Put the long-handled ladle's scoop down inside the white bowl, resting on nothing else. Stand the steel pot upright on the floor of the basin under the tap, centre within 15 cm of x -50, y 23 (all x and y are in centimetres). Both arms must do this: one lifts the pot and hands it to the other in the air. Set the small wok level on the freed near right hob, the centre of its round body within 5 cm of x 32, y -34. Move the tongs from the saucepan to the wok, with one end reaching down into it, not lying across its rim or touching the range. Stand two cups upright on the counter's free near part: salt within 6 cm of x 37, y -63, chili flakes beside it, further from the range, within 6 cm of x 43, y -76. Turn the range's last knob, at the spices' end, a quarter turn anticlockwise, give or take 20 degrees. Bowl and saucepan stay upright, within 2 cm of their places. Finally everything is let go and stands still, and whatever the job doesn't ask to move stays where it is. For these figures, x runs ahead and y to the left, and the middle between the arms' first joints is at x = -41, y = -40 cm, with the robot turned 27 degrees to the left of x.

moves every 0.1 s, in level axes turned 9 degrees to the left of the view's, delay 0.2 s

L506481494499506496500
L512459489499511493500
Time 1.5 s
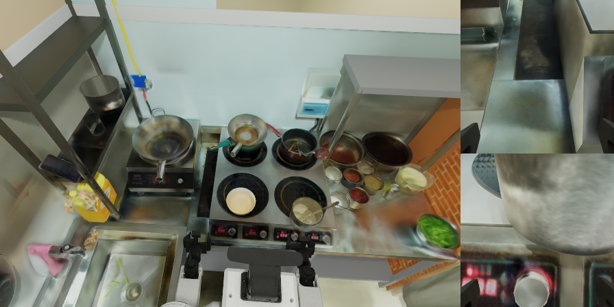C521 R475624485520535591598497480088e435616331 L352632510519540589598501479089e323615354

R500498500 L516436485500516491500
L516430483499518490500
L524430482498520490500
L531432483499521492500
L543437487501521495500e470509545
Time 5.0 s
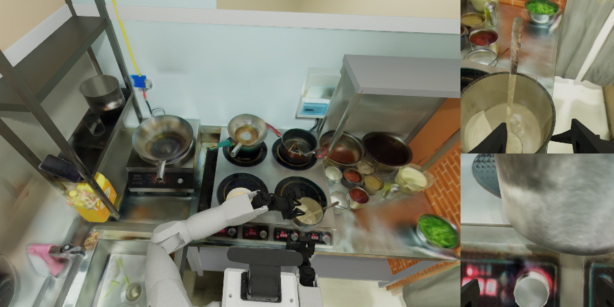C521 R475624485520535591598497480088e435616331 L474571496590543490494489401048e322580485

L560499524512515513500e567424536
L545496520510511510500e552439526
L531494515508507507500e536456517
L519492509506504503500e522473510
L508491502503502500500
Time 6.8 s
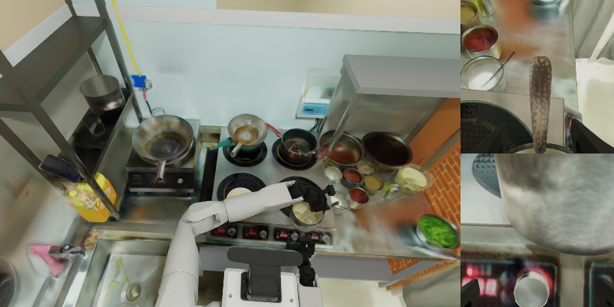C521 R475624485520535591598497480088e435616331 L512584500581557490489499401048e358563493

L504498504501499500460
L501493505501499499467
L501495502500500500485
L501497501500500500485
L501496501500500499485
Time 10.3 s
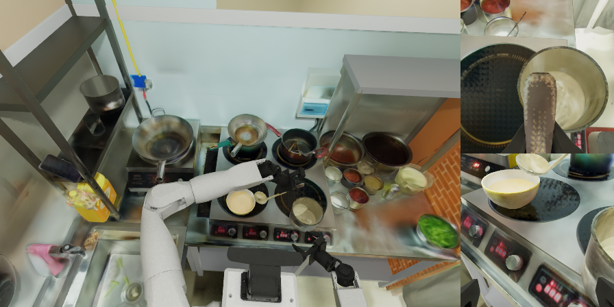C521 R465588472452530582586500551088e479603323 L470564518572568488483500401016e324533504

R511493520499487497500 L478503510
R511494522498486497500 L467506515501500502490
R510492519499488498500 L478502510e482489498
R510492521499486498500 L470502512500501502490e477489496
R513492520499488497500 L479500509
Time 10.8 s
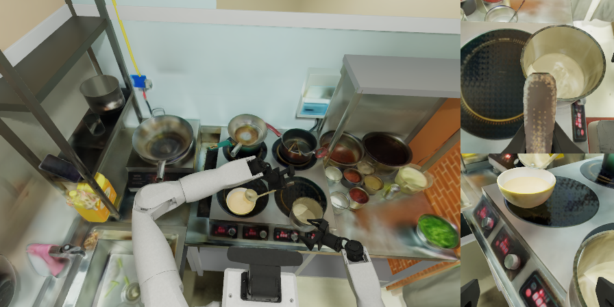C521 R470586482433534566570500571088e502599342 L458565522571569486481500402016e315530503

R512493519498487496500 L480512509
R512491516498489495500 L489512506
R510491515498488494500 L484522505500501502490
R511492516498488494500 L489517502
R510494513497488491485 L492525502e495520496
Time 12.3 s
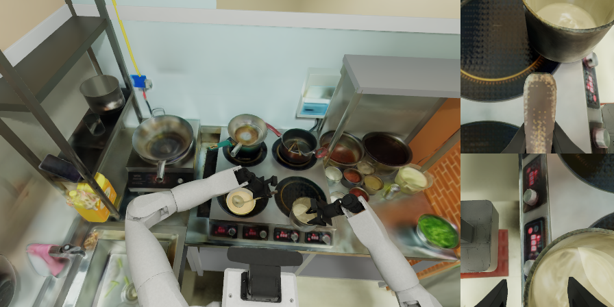C521 R478584490440578515525501597044e536567379 L445589526568572485479500402016e305542498

R503492502501499496500 L501499501500500499525e500505499
R503495502 L501499501500500499521
L501499500
R500502499 L500502498
L500503499
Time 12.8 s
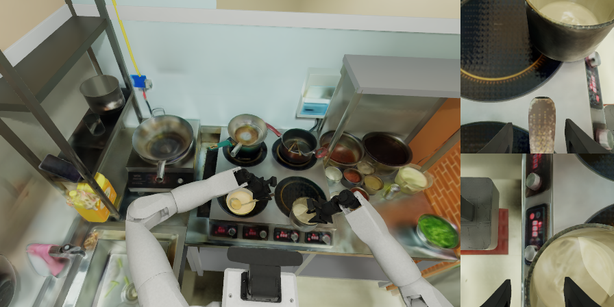C521 R479582489449585512522500598040e539561383 L445589527569571486479501402039e305544498

hold
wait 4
R501519497 L495495501
R502537494 L490489502
R501547493 L483482504
R501545494 L477478506
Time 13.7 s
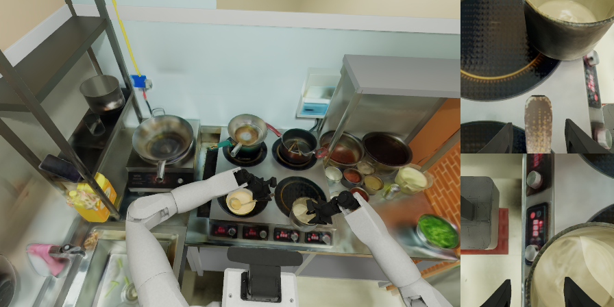C521 R479586489449585512521499598040e539561382 L444590526569571485479500402039e304543498

R500535498 L473476502501498501500
R500528500 L471478495501497502500
R498515501501500501460 L472486485501497503500
R499504502501501501460 L473493480501497504500
R500499501500500501475 L474496476501497504500
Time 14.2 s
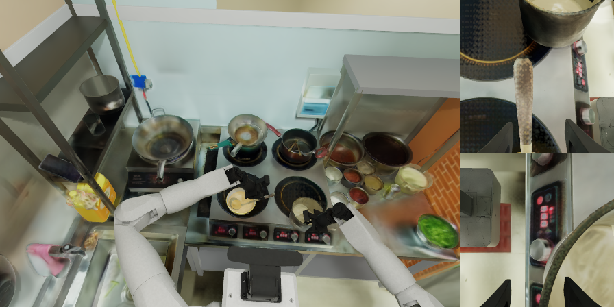C521 R479605486449586510521501598032e537565377 L433582525567573486480499402039e295539495

R500499500499500500491 L475496475501496503500
R500500500500500500492 L474495476501496503500
R499500500500500500492 L474496476500496504500
L474499475500496504500
L475498475501497504500e476488487
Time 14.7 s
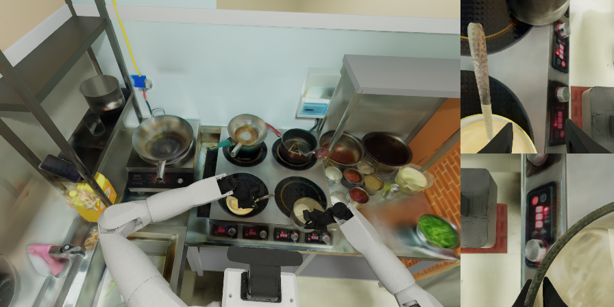C521 R480604487449585512521499598008e537565376 L420580512562578491487500401039e281537489

R495487489500499500492 L474498475501497504500e476485487
R490474479500498500492 L474495477501497504500
R475478458500492501492 L475492478502496503500
R467488448501489499492 L475496476501496504500
R459495444502487499492 L480503474500497504500e484492488
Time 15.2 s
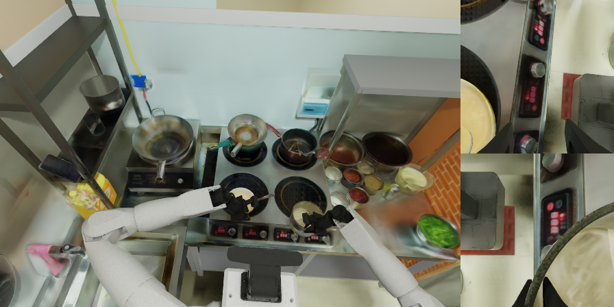C521 R476602480448585508519503598008e538563373 L410580500558582495491500400039e272534483

R455500439500486500492 L487508475500497503500e489493492
R450502449500487500492 L500512482
R445503458500488500492 L512511490
R445501479502490501492 L515514495
R456497494503493502492 L509510495
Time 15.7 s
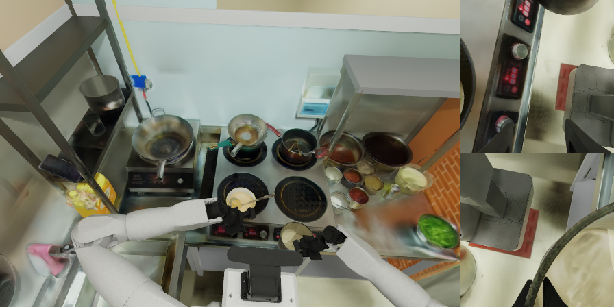C521 R455602453449586496499504600008e541553365 L404583489554584498496500400039e267532479

R451499500504493501492 L508508497e509496508
R439503506505493501492 L507507499e508494507
R425505506503492501492e458567553 L508505500
R416505508503491503492e451567562 L507498501
R413506511503491502492e447561568 L503499501
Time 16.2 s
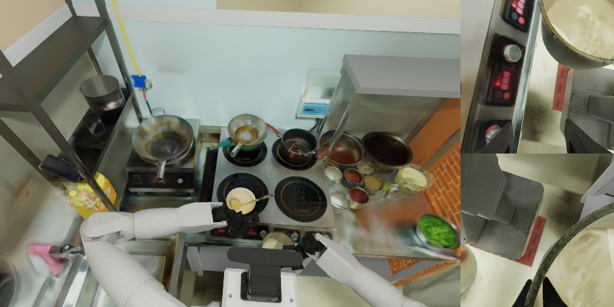C521 R434606448450586490488504599008e533572374 L408590487552585497496499400039e271534482

R423504513504492501492e452549563 L501499501
R431503511503493501492e457539557 L500499502
R450498509503495501492e469525542 L500498501
R471495508503497502492e482513526 L500498501
R490493507503499501492
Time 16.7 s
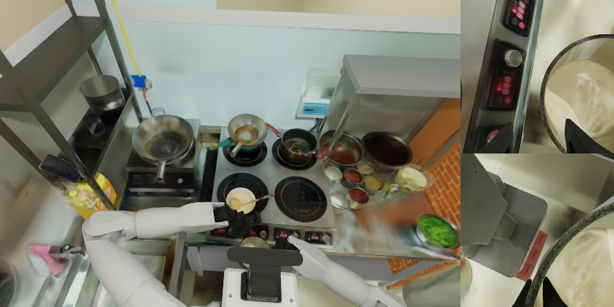C521 R406611449450585485478505597008e519590391 L409590487553585497496499400039e272534483

R502496506
R503496504
R501496503
R500497503
R500497503
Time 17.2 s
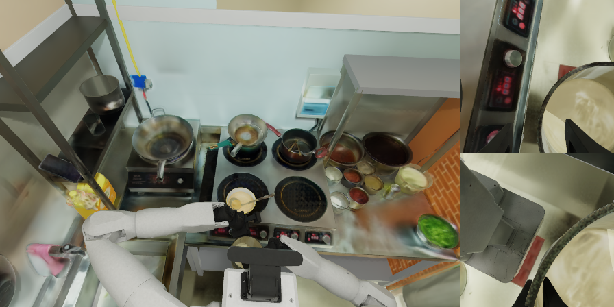C521 R404610450449585485477503597008e515593396 L409589487553585497496499400039e272534483

R500497502
R500498501
hold
hold
hold
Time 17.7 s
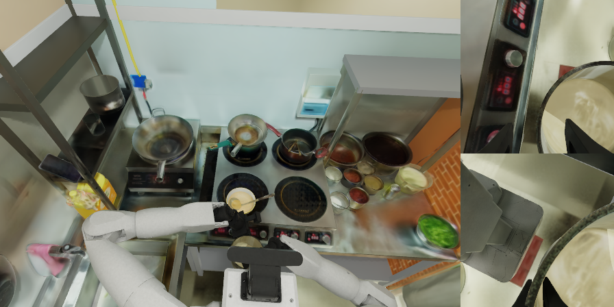C521 R404609450449585486477502597008e515593396 L409589487553585497496499400039e272534483

L502517497
L504534495
L503544493
L501546490
L501535496e504526496
L500529499e503526495
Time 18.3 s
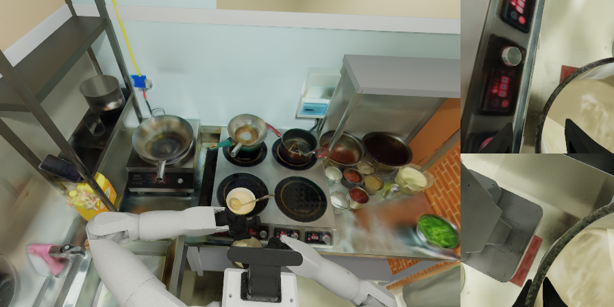C521 R404609451449585486477502597008e515593397 L410600486554584498496500400039e273539483

Re504496501 L500519497499500501461
Re504496501 L499511494499500502461
L501503496500501501476
L501501499500500500492
L500501499500500500492
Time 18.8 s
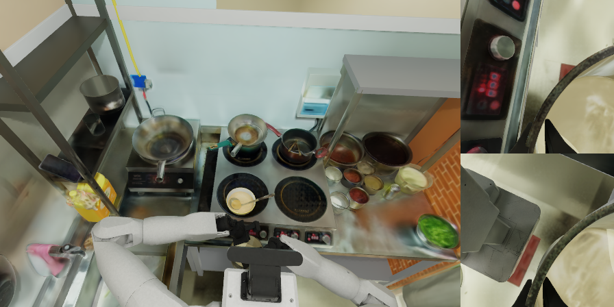C521 R404609451449585487477501597008e516592397 L410610486553585498497499400009e274546482

L500501499500500500492
R500500499499500500528
R500500499499500501528
R500501500500500500523
R501502501500500500505 L501499498
L501499498
L501499498
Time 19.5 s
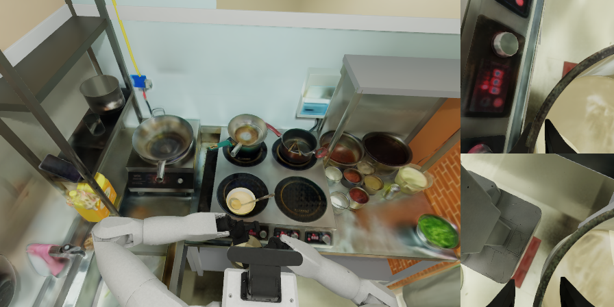C521 R403608451449585487477501597034e516592397 L410611487552585499497501400009e274546482

hold
R501480500
R500459500
R519460509503509503500
R539474518506518507500e527482456
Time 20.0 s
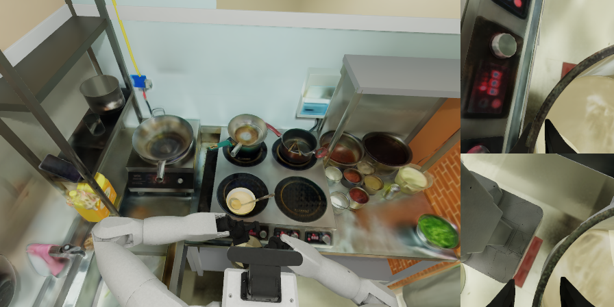C521 R404605450449585485477503597034e517591397 L410610486552585499497500400009e274546481

R557498515503526509500e532480420 L481502501500496500492
R567511510500528510500e530477403 L462504503500492500492
R575509518502533512500e524473394 L438508506500486501492e445500450
R586508523504539515500e519470384 L425512509500483502492e439498437
R603511527505545516500e512468373 L419513506500482501492e438491429
